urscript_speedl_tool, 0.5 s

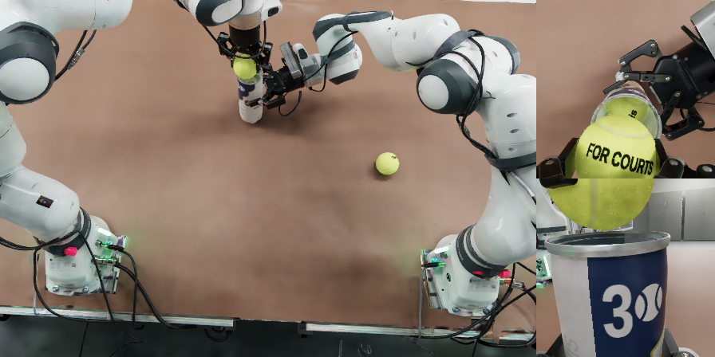R -48 1001 723, -94 17 -30, -30 2 95, 74. L -46 876 721, -2 100 0, 97 2 -25, 63. Camera 1124, 1 91 40, 100 -2 0

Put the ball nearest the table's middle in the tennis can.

speedl(in_tool([0.000, 0.000, 0.000, 0.00, 0.00, 0.00]), a=5) # right
rq_move(151) # right
speedl(in_tool([-0.001, 0.000, 0.009, 0.00, 0.00, 0.00]), a=5) # left
rq_move(184) # left
